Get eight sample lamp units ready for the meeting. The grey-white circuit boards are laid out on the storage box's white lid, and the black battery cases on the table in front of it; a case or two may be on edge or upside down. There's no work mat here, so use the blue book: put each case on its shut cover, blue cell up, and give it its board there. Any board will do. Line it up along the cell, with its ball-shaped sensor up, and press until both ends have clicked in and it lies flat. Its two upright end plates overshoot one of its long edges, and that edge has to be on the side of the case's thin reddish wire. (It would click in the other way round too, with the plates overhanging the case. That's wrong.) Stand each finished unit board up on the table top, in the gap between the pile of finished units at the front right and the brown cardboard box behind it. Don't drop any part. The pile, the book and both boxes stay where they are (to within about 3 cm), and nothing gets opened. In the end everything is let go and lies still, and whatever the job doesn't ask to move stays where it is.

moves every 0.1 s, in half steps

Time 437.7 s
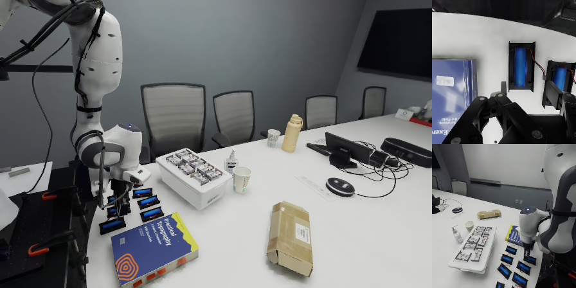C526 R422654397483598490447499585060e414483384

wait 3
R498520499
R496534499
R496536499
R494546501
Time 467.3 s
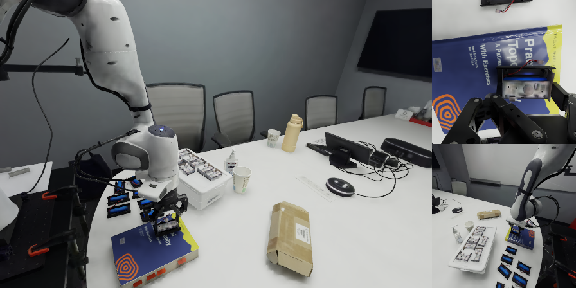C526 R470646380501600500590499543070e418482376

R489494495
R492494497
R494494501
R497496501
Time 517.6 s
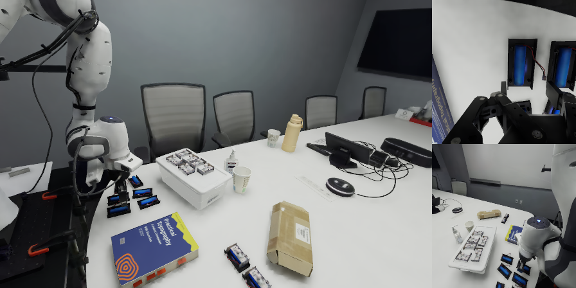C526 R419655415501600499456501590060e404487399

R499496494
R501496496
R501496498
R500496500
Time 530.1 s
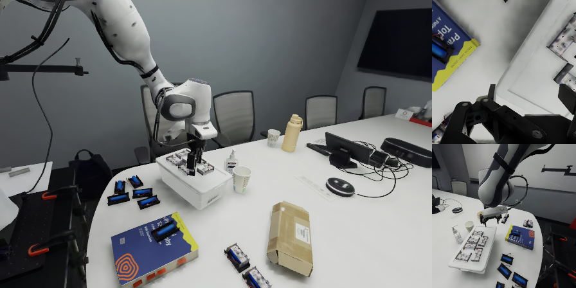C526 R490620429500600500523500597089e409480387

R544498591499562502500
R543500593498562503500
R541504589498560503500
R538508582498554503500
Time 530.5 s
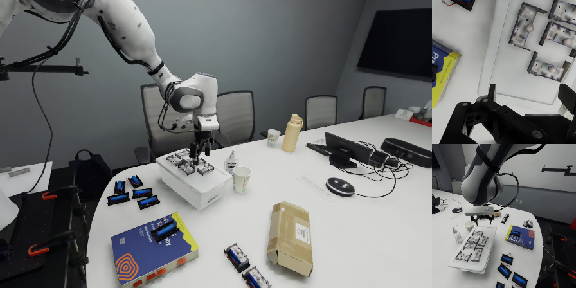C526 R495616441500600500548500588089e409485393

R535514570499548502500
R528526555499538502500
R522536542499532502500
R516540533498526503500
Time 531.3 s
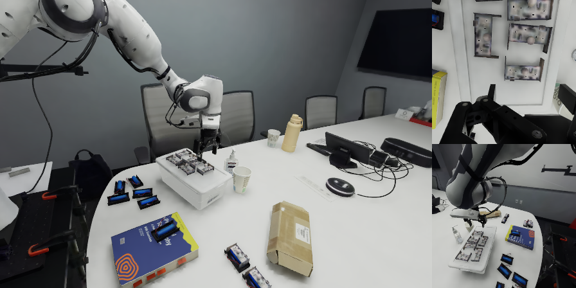C526 R500620451500600500566500575089e411494399

R504532512499510502500
R502532508499510502500
R500526507499508502500
R500522507501508503500
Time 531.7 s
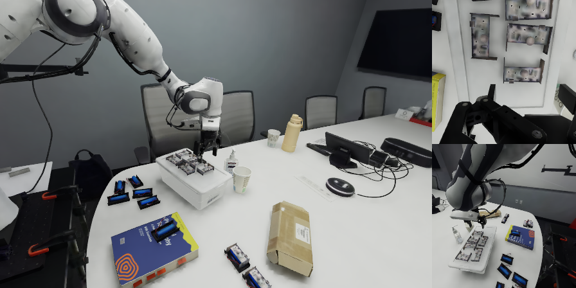C526 R500622452500600500567500574089e412496400

R500518507501508503500
R500516507501508503500
R500516507501508503500
R500516507501508503500
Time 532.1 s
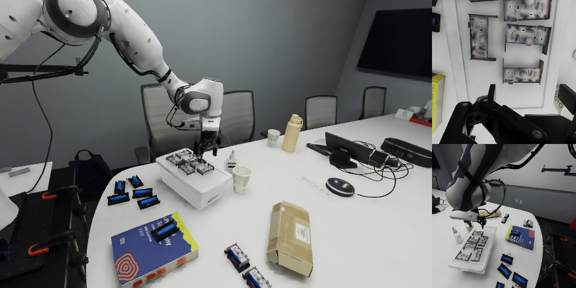C526 R500623452500600500568500573089e412496400

R499514504499506502500
R501512503
R499506502
hold
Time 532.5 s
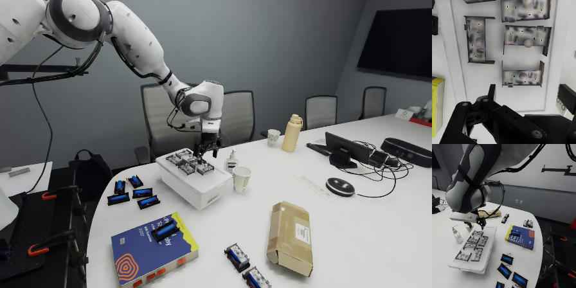C526 R500625453499600500570501572089e412498401

hold
R498496499
R498496499
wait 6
R501516503
R504532505
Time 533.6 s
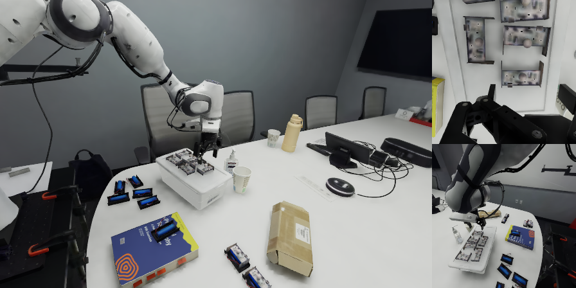C526 R500625453499600499570501572089e412499401

R505534506
R507542507
R508544510
R509542511
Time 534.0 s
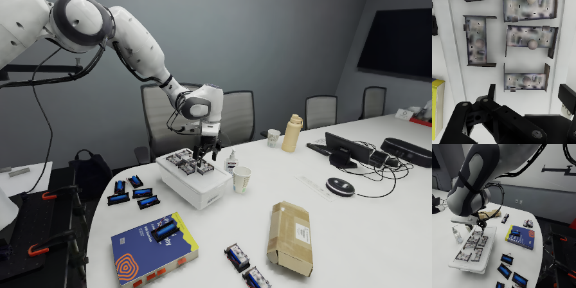C526 R499629452498600498570503572089e413501402

R511538512
R513534513
R513532513
R514530512505500496500
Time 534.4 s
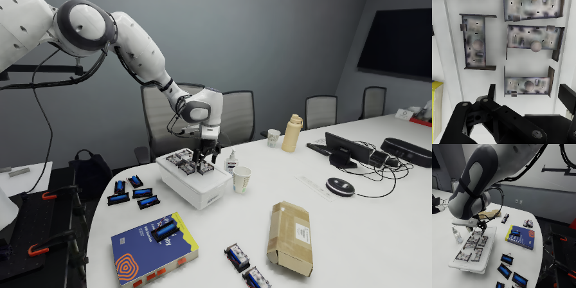C526 R499632452498600497570503572089e413503403

R512522511505500496500
R510516510507500497500
R506512509
R503508507
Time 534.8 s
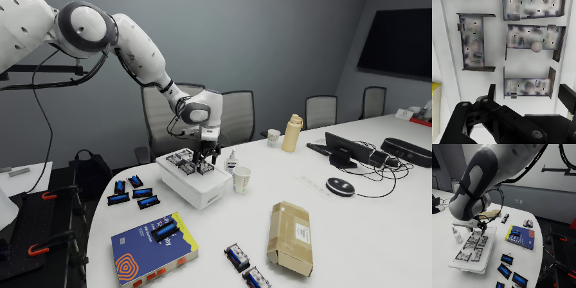C526 R499633452498600498570503571089e414504403

R504510505
R502510504
R502510504
R502510504
R502510504
R502510504
R501508503
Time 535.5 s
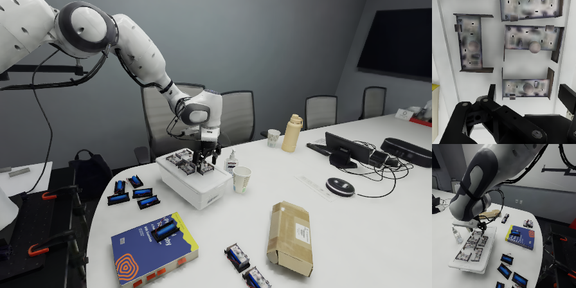C526 R500634453499600499570501571089e414504403

R500506500
hold
hold
hold
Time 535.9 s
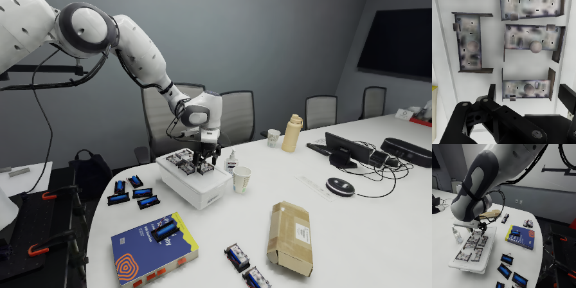C526 R500635453499600500570500571089e414504402

hold
hold
hold
hold
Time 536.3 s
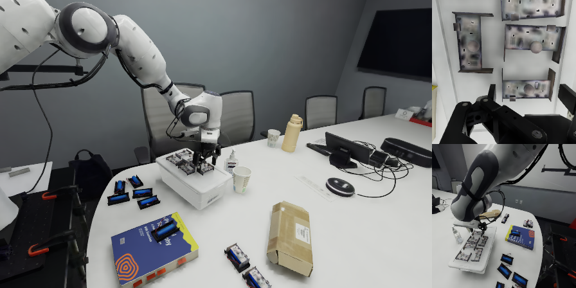C526 R500635453499600500570500572089e414504402

R500496500498500499460
R500496500497500501460
R500496500498500499460
R500496500498500499460
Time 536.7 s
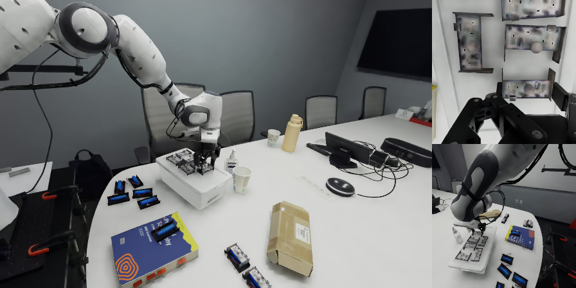C526 R500635453499600501570500572070e414504402

R500474500497500501460
R498452499497500501460
R491434482497502501460
R484422460
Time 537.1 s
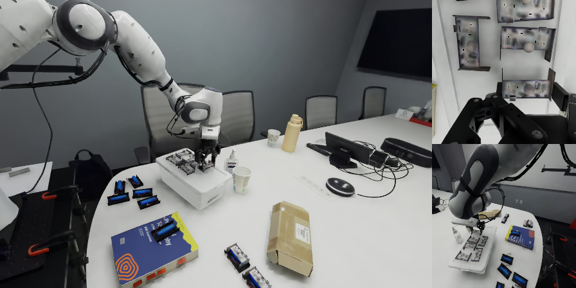C526 R501630454500600502570499572070e413501401

R471434432
R458448413
R450470400496502502490
R449484397
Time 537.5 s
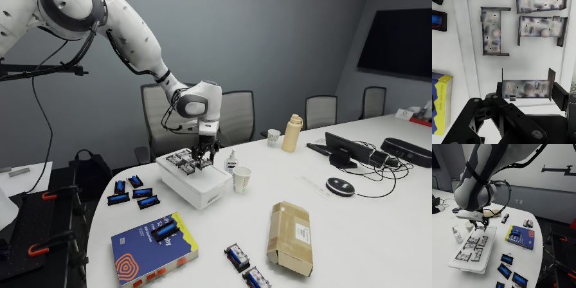C526 R497624444499600501571500571070e411492398

R448494399
R451498401499502502490
R452498404
R456498405500504500490
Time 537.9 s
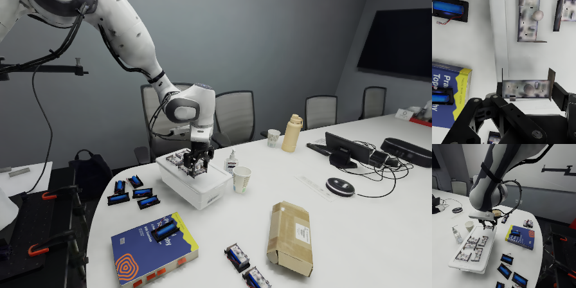C526 R491625431499600499571502570070e409486394

R457498407
R458496408
R457496410503504499490
R459496411
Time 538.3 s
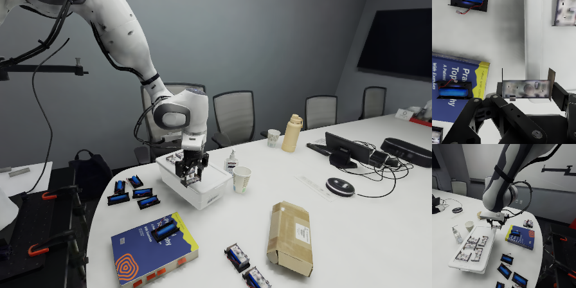C526 R486627418499600499572502569070e407481390

R461496412
R461496412
R462496414503504499490
R462496414
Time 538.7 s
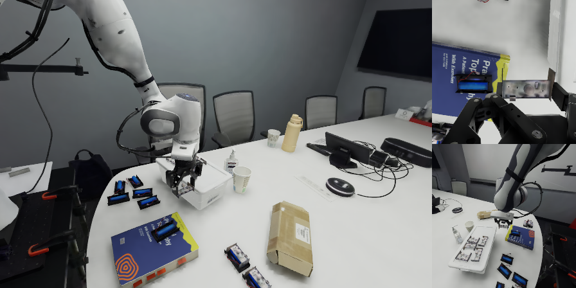C526 R480629405498600499573502568070e407477385

R463496416
R464498417
R465502420504504498490
R465508423506504499490
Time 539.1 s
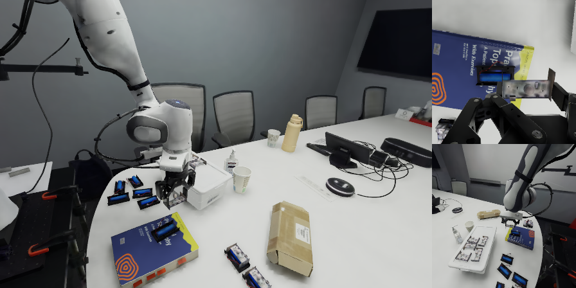C526 R475631391498600498574502567070e407475381

R469518432
R475524441
R483522457
R493526475
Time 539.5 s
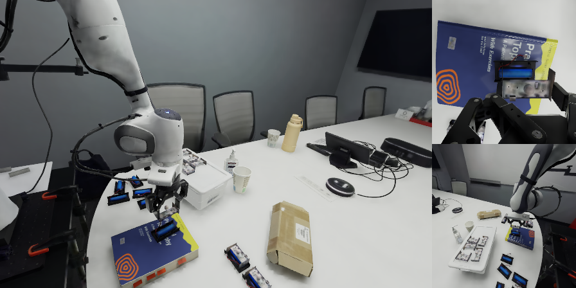C526 R470635382498600500575502566070e410475377

R499530487
R503534495
R508534496
R508534496
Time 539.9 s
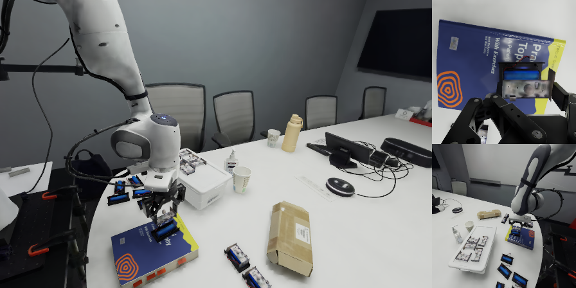C526 R468638381498600500575501566070e412476375

R512532496
R514524497
R517524500
R518524502
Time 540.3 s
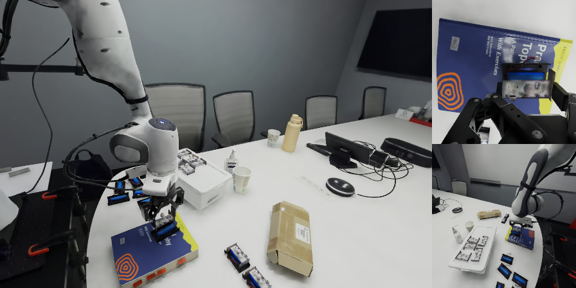C526 R467640380498600500575502566070e414478375

R519524504
R519520504
R519516504
R519514504
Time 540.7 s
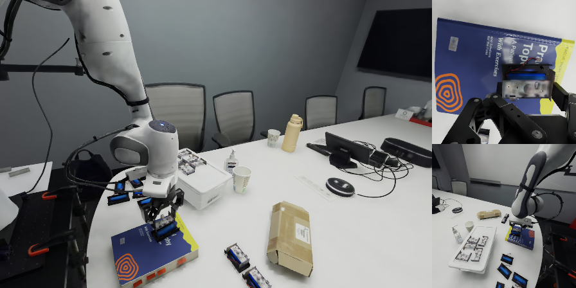C526 R467642380498600500575502566070e415479376

R519510504
R519510504
R518510502
R512508501
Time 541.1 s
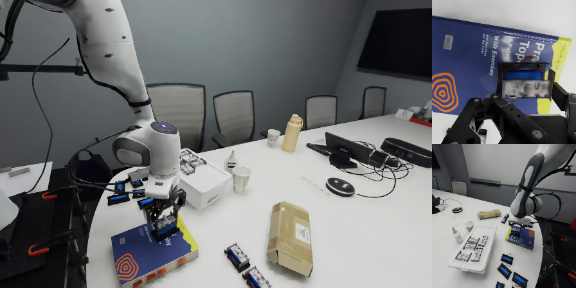C526 R469643380498600501575501566070e416480376

R506506502
hold
hold
hold
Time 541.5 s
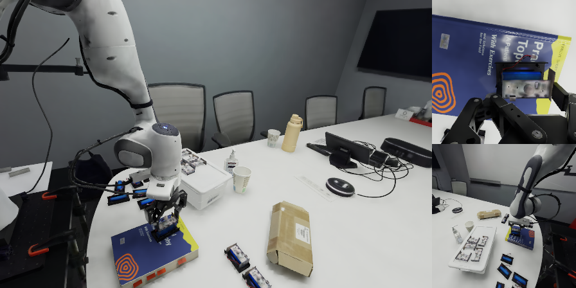C526 R470644380499600501575501566070e417481376

R498496499
R498496499
R498496499
R498496499
R498496499
R498496499
R498496499
R501508498
R504518498
R504526498
R504536498
R503540499
R504544501
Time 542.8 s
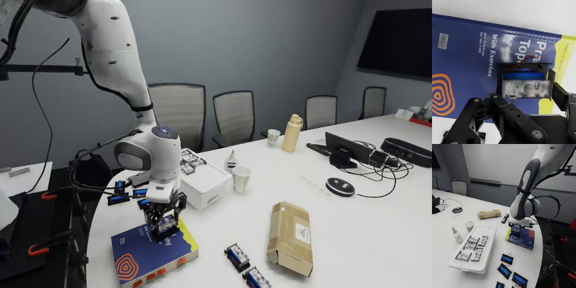C526 R470646380499600501575501566070e419483376

R506546502
R508548503
R508552503
R506556502
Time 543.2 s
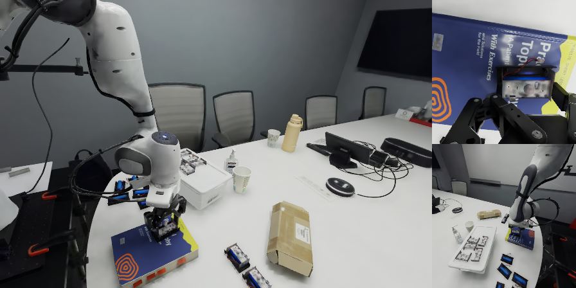C526 R470650380499600501575501566070e421486376

R500500500
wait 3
R500490500
R500478500
R500470500
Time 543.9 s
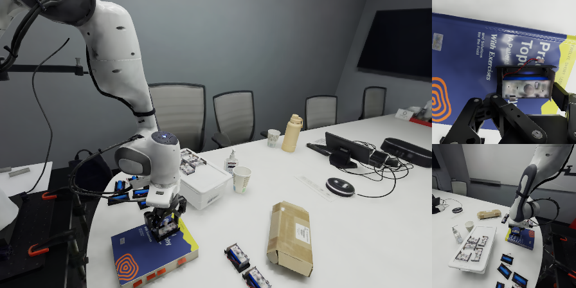C526 R470650380499600501575500566070e421485376

R500462500497498501490
R494466501
R487472501
R486480500
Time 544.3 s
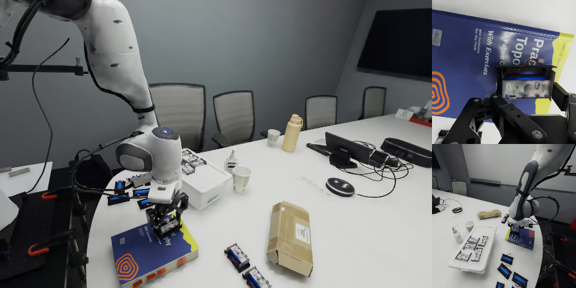C526 R471647380500600500574500567070e419484377

R485486497
R486488495
R488488497
R488490499
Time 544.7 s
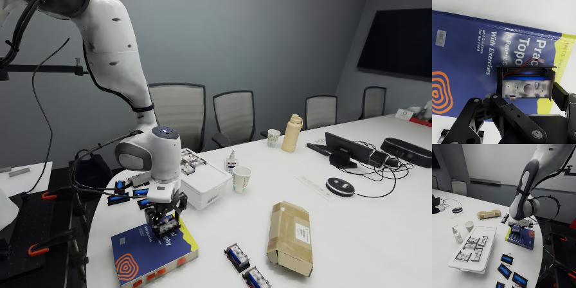C526 R470646380499600500574501567070e418483377

R492490502
R494494501
hold
hold
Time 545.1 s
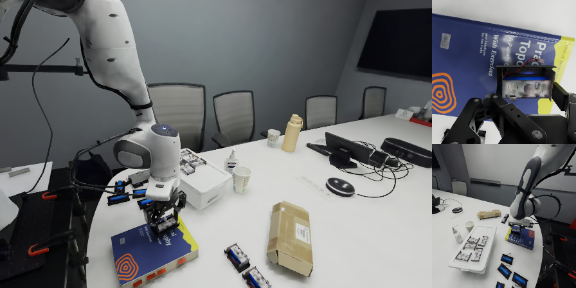C526 R469645380499600500575501567070e417482377

R503504499
R503504499
R503504499
R503504499
R503504499
R503504499
R503504499
R503504499
R515486493500494500490
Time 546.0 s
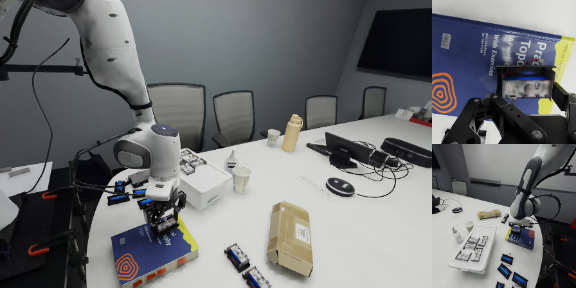C526 R469645380499600500574501567070e417481376

R525468485501486498490
R548464472501472498490
R564462464503460499490
R577470455503452502490
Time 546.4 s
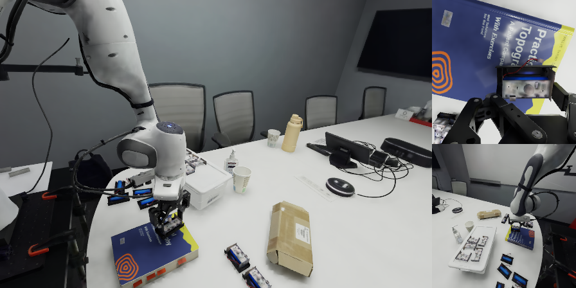C526 R475641376499600499566501575070e417480374

R583480450503448502490
R584492448502446501490
R584500451502444501490
R585510454502442501490
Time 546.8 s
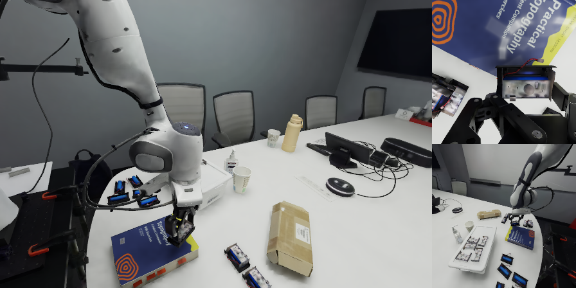C526 R487638367499600499545502589070e420481368

R587518458502442501490
R588522461502442501490
R589524462504444501490
R591524463504444501490
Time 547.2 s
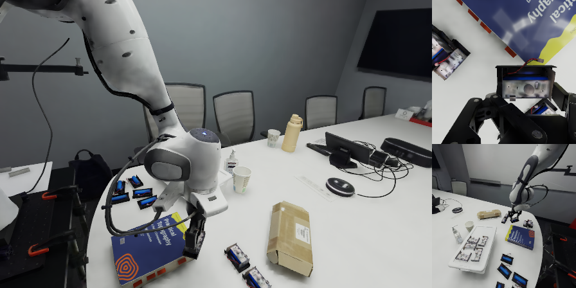C526 R497638360499600498523503597070e424484363

R591524463504442501490
R594524462504442501490
R593524464504442501490
R594524465504444501490
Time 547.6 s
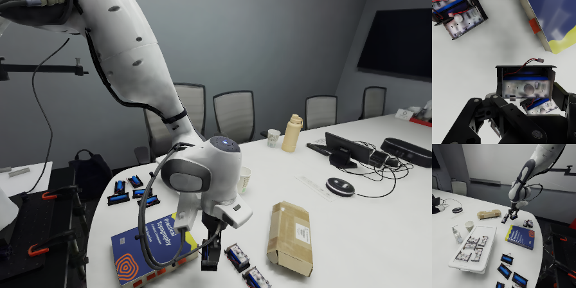C526 R510639351499600497494503600070e430490356

R594526465504444501490
R594530465504444501490
R594536465504444501490
R592550468504446501490
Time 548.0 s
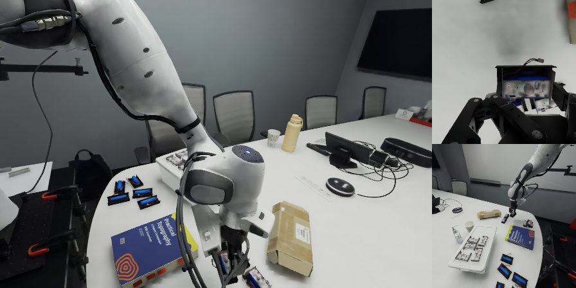C526 R521640344499600497468503595070e434498350

R588562471504448501490
R578576481507458500490
R568580489507466500490
R558578496506474499490
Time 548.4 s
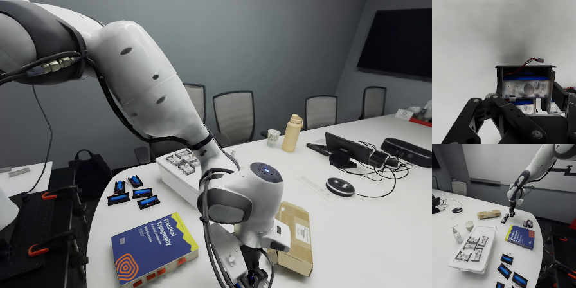C526 R530648338498600497451502587070e438509346

R544558503506482499490
R534550511506488499490
R527544514507490497490
R523540513507492497490
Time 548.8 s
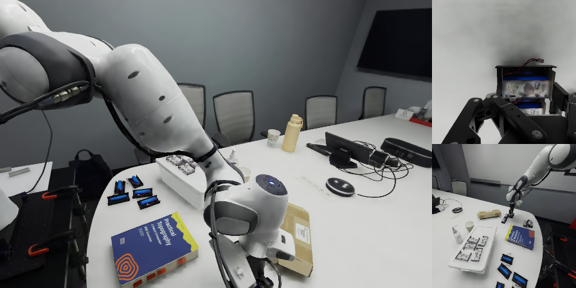C526 R533654338498600496448502585070e441517345

R518538512506492499490
R515536510506494499490
R514530512506494499490
R509528511507494497490
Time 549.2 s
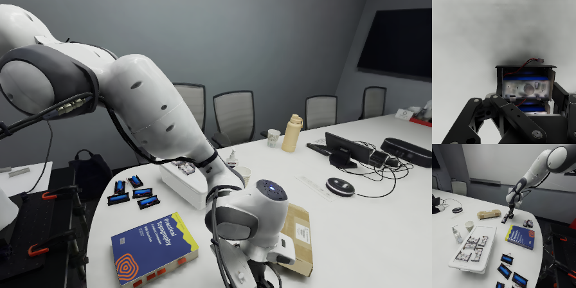C526 R534657338498600496447502585070e441520345

R504526512507494497490
R499528512507494497490
R503524514507494497490
R505520513507494497490
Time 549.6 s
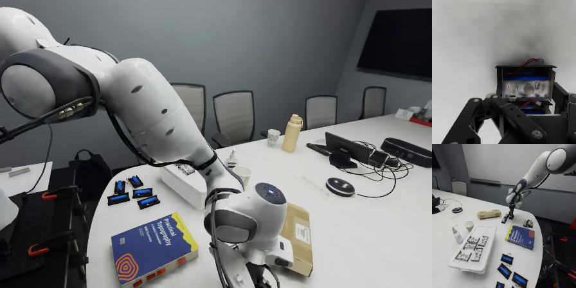C526 R533659337497600496447502585070e441521345

R507516515507494497490
R510514514505494496490
R510512514505496496490
R510512514505496496490
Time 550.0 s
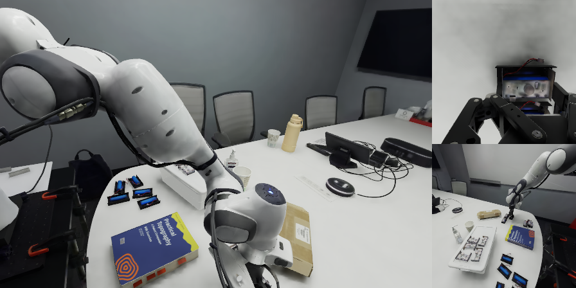C526 R533660338497600497446501584070e441522345

R509512511505496496490
R508510506505498496490
R506506502
R504502501
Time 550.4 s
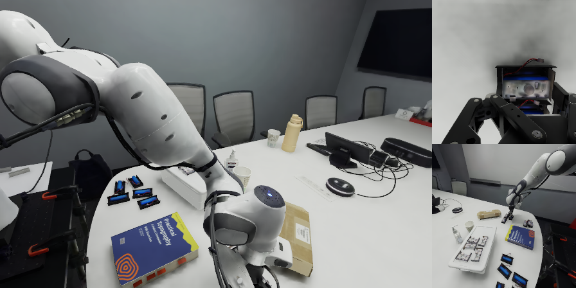C526 R534661339498600499445500583070e442523344

hold
hold
hold
hold
hold
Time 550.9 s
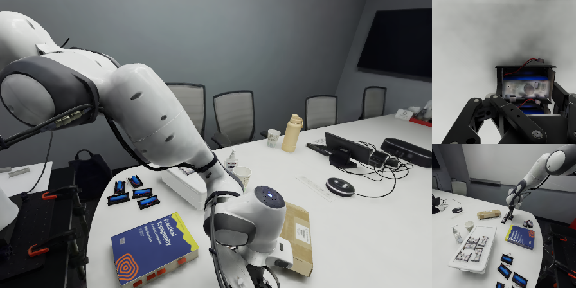C526 R534661339499600499445500583070e442523344

R499500502500500500514
R499500502500500500511
R499500502500500500511
R499500502500500500505
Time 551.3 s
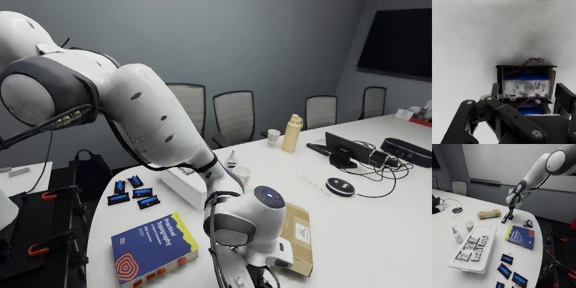C526 R534661339499600499445500583082e442523344

R491464506
R485426511500496500500
R462416527499490502500
R435412542501484503500
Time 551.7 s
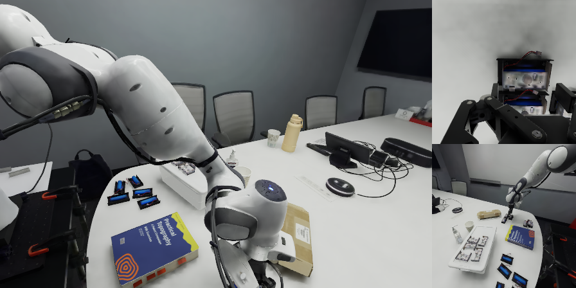C526 R535656341501600499443501582081e441519345

R416422552499482504500
R397442558499480504500
R389458560498478503500
R387468556498478503500
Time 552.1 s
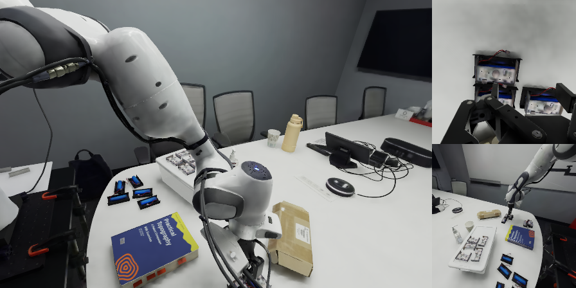C526 R526650350501600501436500577081e438508348

R385472555497478505485
R388472554497476505485
R392472552496476502488
R394472551496474502500
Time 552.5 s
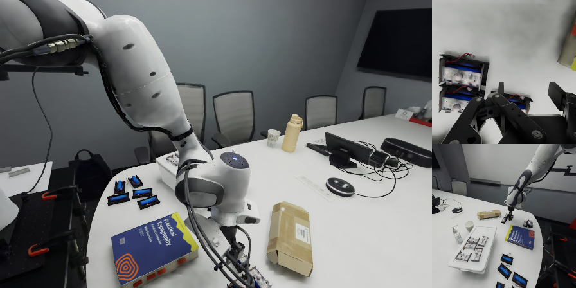C526 R516650358500600501429499571066e436501351

R393472553496474502500
R396472550496474502500
R397472551497476501500
R397472551497474501500
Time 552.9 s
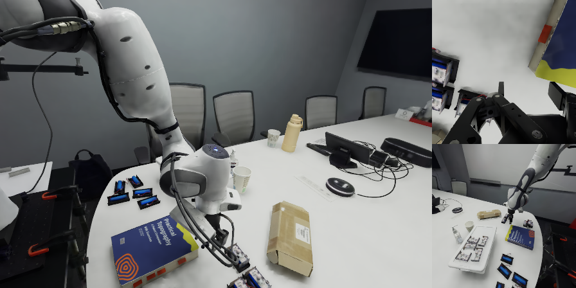C526 R503650368499600501421499561066e433495355

R398472549497476501500
R399472552497474501500
R399472552497474501500
R402472551497474501500
